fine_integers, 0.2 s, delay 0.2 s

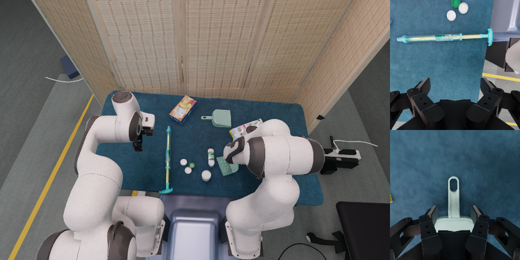R 356 -267 33, -1 0 -100, -95 -30 1, 56. L 325 261 304, -1 0 -100, -100 -2 1, 85. Camera -154 -3 1208, 52 1 -86, 2 -100 0
35628,-26704,3270,25245,-18542,-84,5581,32519,26092,30359,22441,-21904,-85,8494

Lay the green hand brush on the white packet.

35778,-26650,2108,25295,-18572,-20,1579,32519,26092,30359,22441,-21904,-85,8494
